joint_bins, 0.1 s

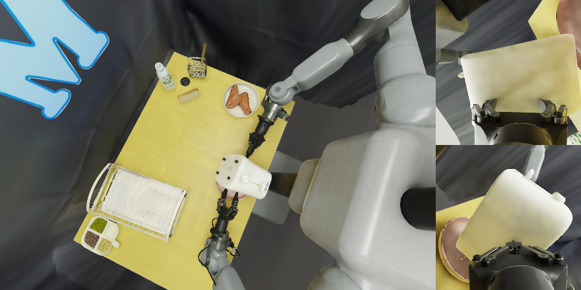R joints -13 15 -65 116 -17 33 0, 271 -15 205, 4 95 -32, 53 25 81, 0. L joints 54 -19 28 -93 90 -4 -68, 276 139 201, 13 -99 5, 50 2 -87, 80. Camera 364 87 953, 6 -14 -99, -91 -41 0

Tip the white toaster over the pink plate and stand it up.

130 130 128 124 138 131 121 0 131 126 125 128 123 119 133 228
